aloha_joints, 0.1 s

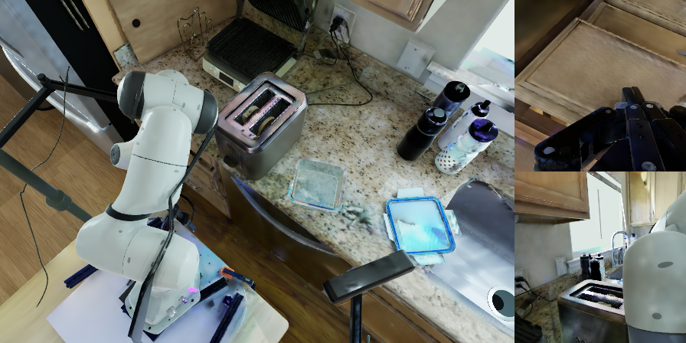R joints 23 61 29 -121 -109 123 125, 323 334 -225, 52 -22 -83, -19 91 -36, 0. Camera 40 -292 984, 34 29 -90, 64 -77 -1
[0.404, 1.066, 0.510, -2.105, -1.909, 2.144, 2.178, 0.00]

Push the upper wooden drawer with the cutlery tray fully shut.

[0.424, 1.094, 0.474, -2.041, -1.935, 2.119, 2.151, 0.00]
